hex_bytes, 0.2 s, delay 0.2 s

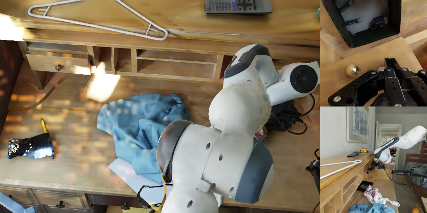R 368 1140 850, 8 82 56, -89 -20 42, 1. Camera 1352, 0 83 56, 100 0 0

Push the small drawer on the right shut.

8057FB7F6800800800FEC
